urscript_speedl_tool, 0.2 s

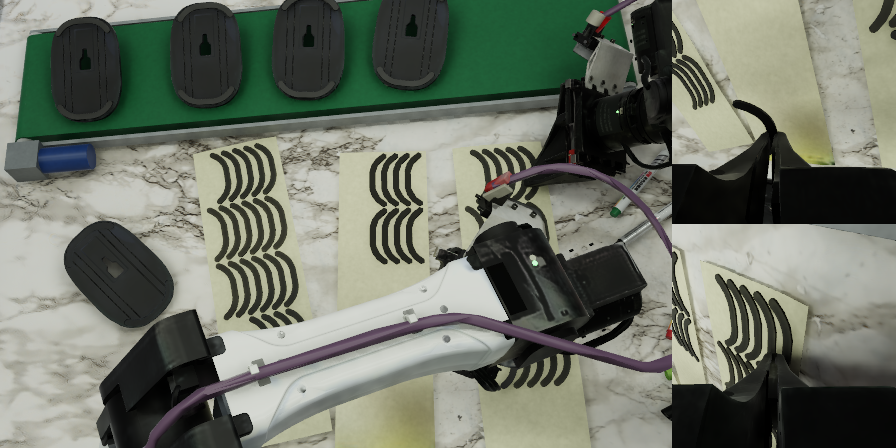R 150 837 403, -66 72 21, 75 66 10, 0. L 15 757 193, -25 90 37, 89 37 -29, 5. Camera 852, -9 92 38, 100 9 0

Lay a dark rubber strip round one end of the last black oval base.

speedl(in_tool([0.000, 0.000, 0.000, 0.00, 0.00, 0.00]), a=5) # right
rq_move(255) # right
speedl(in_tool([-0.035, -0.108, 0.036, -0.01, -0.07, 0.20]), a=5) # left
rq_move(255) # left
